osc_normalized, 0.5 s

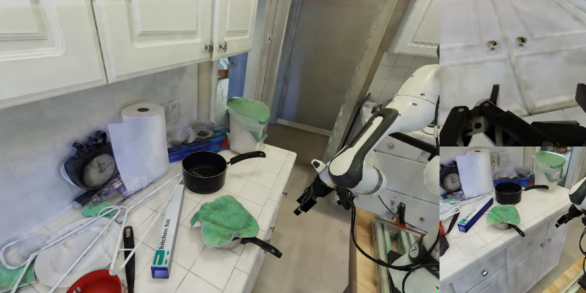R 340 -171 -40, 39 19 -90, -3 98 19, 88. Camera 347 535 598, 39 -76 -52, -87 -49 6

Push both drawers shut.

done
